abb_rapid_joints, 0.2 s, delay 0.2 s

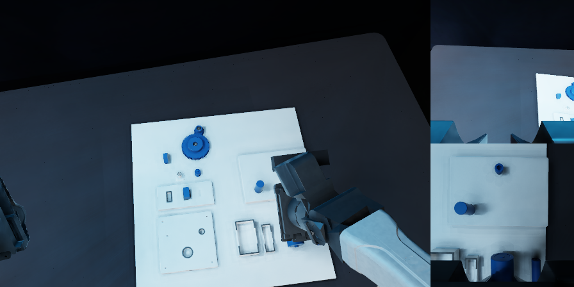R joints 14 85 50 -36 7 19, 264 -188 49, 34 -3 -94, -10 -100 0, 27. L joints -2 72 74 -41 -2 -1, 340 247 251, 77 1 -63, 1 -100 -1, 31. Camera 152 -4 769, 41 -10 -91, -23 -97 0
T_ROB_R: MoveAbsJ [14.5,85.1,50.3,-36.4,6.9,19.0], vmax, fine, tool0;
T_ROB_R: g_MoveTo 27.4;
T_ROB_L: MoveAbsJ [-1.8,71.6,73.6,-41.4,-1.8,-0.6], vmax, fine, tool0;
T_ROB_L: g_MoveTo 31.4;

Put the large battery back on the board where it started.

T_ROB_R: MoveAbsJ [14.9,85.2,48.8,-34.6,6.8,18.0], vmax, fine, tool0;
T_ROB_R: g_MoveTo 16.0;
T_ROB_L: g_MoveTo 31.2;
